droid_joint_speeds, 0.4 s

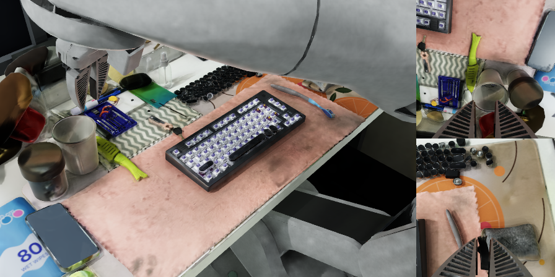R joints 36 -57 -143 -108 151 -30 -44, 506 -267 75, 22 0 -98, -4 -100 -1, 18. L joints -39 57 130 -93 17 -38 -57, 590 315 200, 31 5 -95, -27 96 -3, 29. Camera -95 594 723, 57 -48 -67, -64 -77 0

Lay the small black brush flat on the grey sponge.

[0.05, -0.13, -0.07, -0.03, -0.04, 0.01, -0.03, 0.88, 0.00, 0.00, 0.00, 0.00, 0.00, 0.00, 0.00, 0.75]
